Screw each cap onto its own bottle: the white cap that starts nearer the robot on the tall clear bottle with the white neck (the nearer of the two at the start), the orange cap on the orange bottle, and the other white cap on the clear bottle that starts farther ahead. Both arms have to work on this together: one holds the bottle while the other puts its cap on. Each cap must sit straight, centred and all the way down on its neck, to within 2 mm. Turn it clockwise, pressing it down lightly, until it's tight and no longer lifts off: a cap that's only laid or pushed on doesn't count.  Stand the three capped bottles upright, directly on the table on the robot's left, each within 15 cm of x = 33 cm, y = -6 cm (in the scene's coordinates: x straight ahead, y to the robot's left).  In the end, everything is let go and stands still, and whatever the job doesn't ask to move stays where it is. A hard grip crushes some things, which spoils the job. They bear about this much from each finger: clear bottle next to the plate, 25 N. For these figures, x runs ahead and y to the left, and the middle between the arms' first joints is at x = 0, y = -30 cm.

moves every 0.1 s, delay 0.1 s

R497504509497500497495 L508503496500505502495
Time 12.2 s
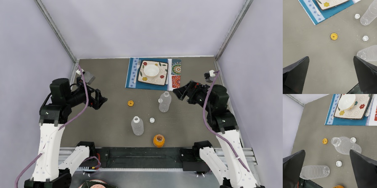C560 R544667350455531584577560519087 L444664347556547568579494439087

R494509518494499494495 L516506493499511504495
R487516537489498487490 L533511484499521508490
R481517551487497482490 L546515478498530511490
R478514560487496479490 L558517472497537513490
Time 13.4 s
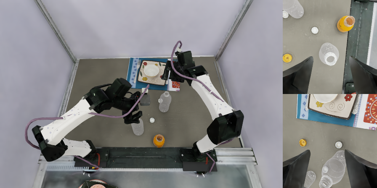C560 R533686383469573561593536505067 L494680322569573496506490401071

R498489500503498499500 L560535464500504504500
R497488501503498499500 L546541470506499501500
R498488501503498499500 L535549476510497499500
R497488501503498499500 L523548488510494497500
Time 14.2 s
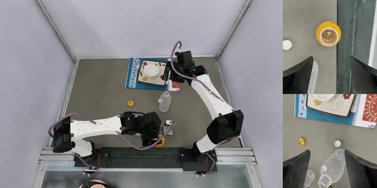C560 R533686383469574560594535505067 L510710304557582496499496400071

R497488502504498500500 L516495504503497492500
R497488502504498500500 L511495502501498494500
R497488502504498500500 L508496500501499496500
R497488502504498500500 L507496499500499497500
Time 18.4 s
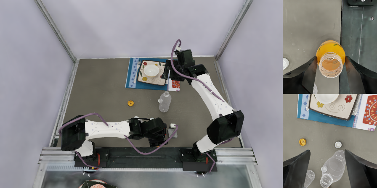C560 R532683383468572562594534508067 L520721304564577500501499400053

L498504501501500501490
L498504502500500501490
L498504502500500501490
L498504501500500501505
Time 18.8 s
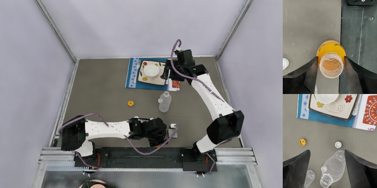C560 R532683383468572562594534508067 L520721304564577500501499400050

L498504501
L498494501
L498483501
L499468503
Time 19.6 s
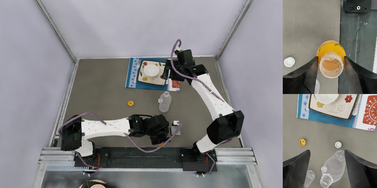C560 R532683383468572562594534508067 L523710306564576501503499400050

L470447579501478502500
L459462580500476504500
L451474578499474505500
L444485575499473506500
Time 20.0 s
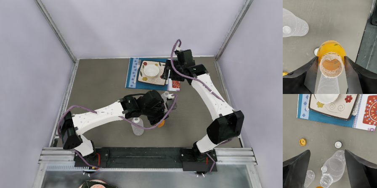C560 R532683383468572562594534508067 L517693331565574517526499403050

L440490575498471505500
L436495571498470505500
L433497569498469504500
L429502563499468503500
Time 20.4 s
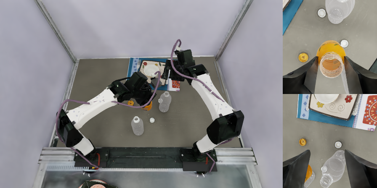C560 R532683383468572562594534508067 L500691354555577534553499415050

L426506559499468503500
L421513552499468502500
L418519547499468502500
L415526539500468501500
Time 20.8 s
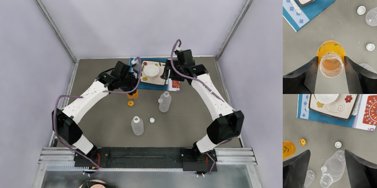C560 R532683383468572562594534508067 L478694373540579547577499437050

L416523535502468500500
L422525527505471499500
L427524522507474498500
L448526515507481498500
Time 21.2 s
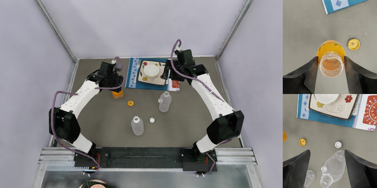C560 R532683383468572562594534508067 L452706382522582553593498464050

L464527513508487499500
L483521512508493499500
L492517511508496499500
L496511511507497499500
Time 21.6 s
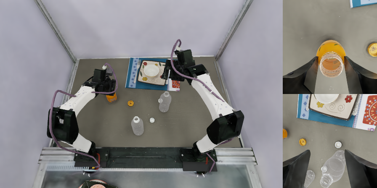C560 R532683383468572562594534508067 L442718382515581557597498476050

L496510510506498500500
L495507508504498500500
L495505506502498501500
L495503505
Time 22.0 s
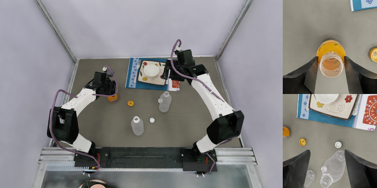C560 R532683383468572562594534508067 L442721384516578560597498477050

L494502504
L494502503
L494501503
L494501503
L494501503
L494501503
L494501503
L494501503
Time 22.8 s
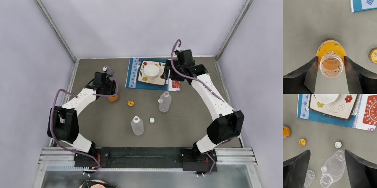C560 R532683383468572562594534508067 L442721384516578561597498477050

L495501502
L496501501
L497500501
L497500500
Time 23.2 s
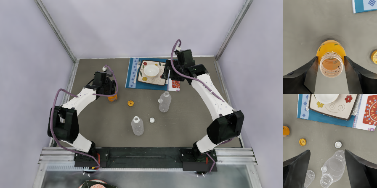C560 R532683383468572562594534508067 L442721385515578561597499478050

L497500500
L497500500
L497501500
L497501500
L498500500
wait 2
L499502500
L500503500
L500503500500500500522
L500503500500500500522
L500503499500500500518
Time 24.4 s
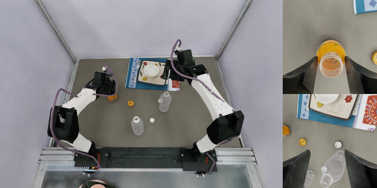C560 R532683383468572562594534508067 L441721385515577562598499478061

L500503498
L500503498
L500503498
L500503497
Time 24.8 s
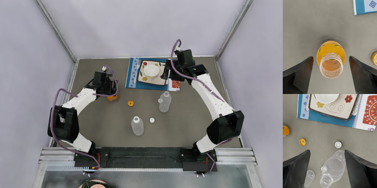C560 R532683383468572562594534508067 L441721386515577562598499478071

R491505500498497497500 L499492493
R482510500496494494500 L499481489
R463522497493488487500 L499465480500497492500
R451538494488483480500 L499447473502493484500
R442554487485479475500 L504447469506488465500
R440561482484477473500 L511458466507485449500
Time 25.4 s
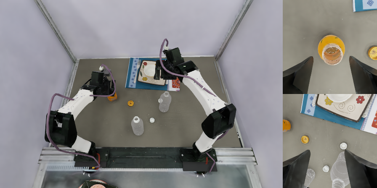C560 R518686384467576556594527520067 L439714382516575564598493483071

R442563479486478474500 L520476459505488437500
R444560478487480476500 L529483457504493430500
R444558480490482479500 L539467458506502429500
R443557481492484482500 L543447458510510430500
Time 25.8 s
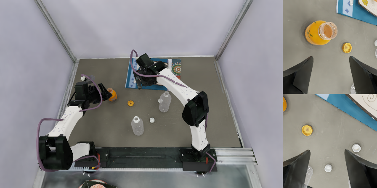C560 R495702379472588539590511541067 L439710369538558572583444502071

R451559481494488485500 L546431460511518437500
R458561481496490487500 L545426459510524444500
R476559485496494490500 L541433462506526455500
R487555491498497492500 L534442464503525464500
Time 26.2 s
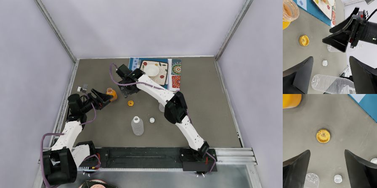C560 R475718374476592531584504555067 L449697359566521572537407494071

R497543498499499495500 L525455470502521475500
R503537502500500496500 L519467475501517483500
R505531501499501496500 L513481481500513490500
R505524500499500496500 L510491485500509495500
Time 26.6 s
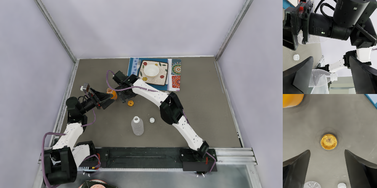C560 R472727372478593530582502557067 L454685354578501562510401488071

R506519500499500496500 L508498488499507497500
R507518499499500496500 L507501490499506499500
R508519498498500495500 L506503491499505499500
R509519497498501495500 L506503492500505500500
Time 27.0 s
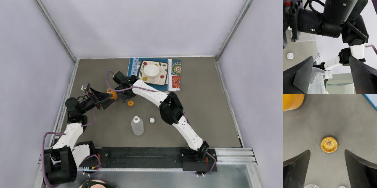C560 R471727373477592531582502557067 L455682353580498560506401488071

R508517497498501495500 L506503492500505500500
R508517497498501495500 L506504492500505500500
R508517497498500495500 L506504492500504500500
R508517497498500495500 L506504492499504500500
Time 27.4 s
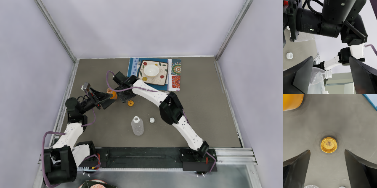C560 R471728373477592531582502557067 L455682353581497559506401488071

R508517496498500495500 L505504492499504501500
R508517497498500495500 L505503493499504501500
R508517497498500495500 L505503493499504501500
R508517496497500495500 L505503493500504501500
R508517496497500495500 L505503493500504501500
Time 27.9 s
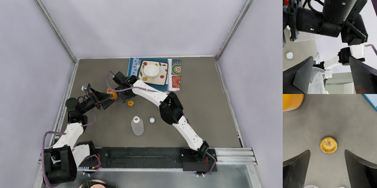C560 R471728373477592531582502557067 L455682352581498559506401488071

R508517496497500495500 L505503493500504501500
R508517496497500495500 L505503493500504501500
R508517496497500495500 L505503493500504501500
R508517496497500495500 L505503493500504501500
R508515496498500496500 L505503493500504501500
R507511497498501497500 L503503495
R505505499 L502502496
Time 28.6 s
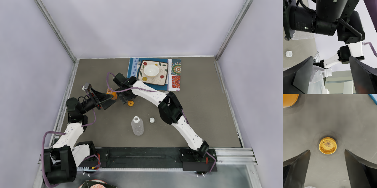C560 R472732372480594529582500557067 L456683351582498557505401488071

R500497502 L501502498
R500497502 L501502498
R500497502 L501502499
R500500501 L500502499
R500504500 L500502499
R500509499 L500502499
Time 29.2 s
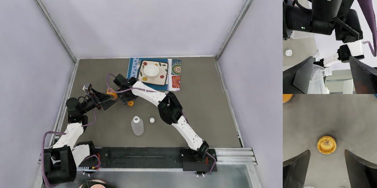C560 R473733372481594528582500557067 L456683351583498556505401488071

R498511500 L500502499
R496509502502501502500 L500502499
R494507503503501503500 L500502499
R494505503503501503500
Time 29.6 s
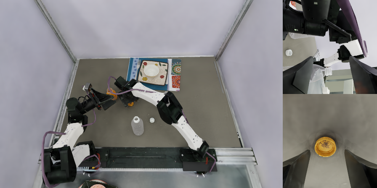C560 R475738371483595527582499557067 L456683351583498556506401488071

R495505502502501503500
R494500503502501503500
R494498503502501503500
R494498503502500503500
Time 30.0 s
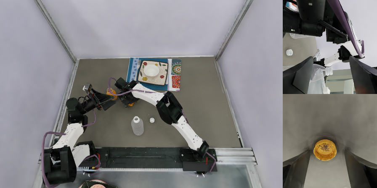C560 R475740371483595527582499557067 L456683351583498556506401488071

R494498503502500503500
R494498503502501503500
R494498503502501503500
R494498503502501503500
R494498503502500503500
R494498503502501503500
R494498503502500503500
R491497504502500503500
R488496505502501503500
R488496505502501503500
R489496505502501503500
R494497502502501502500
R498498501
R498498501
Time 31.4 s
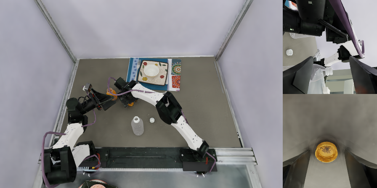C560 R474740371482594528582499557067 L456683351583498556506401488071

R498498501
R498498501
R498498501
R498498501
R498498501
R498498501
R498498501
R498498501501501502494
R498498501501501502494
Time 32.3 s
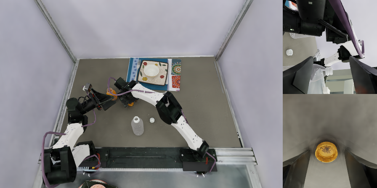C560 R473740371482594528582499557066 L456683351583498556506401488071

R498498501501501502488
R500498502501501501488
R500498502502501501488
R502498503502502500488
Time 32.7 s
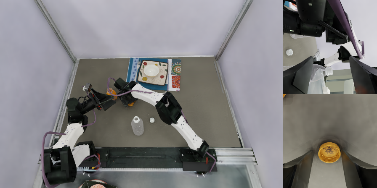C560 R472740371481594528582500557052 L456683351583498556506401488071

R503498502501502500488
R503498502501502500488
R503498501500501500488
R504498501500501500488
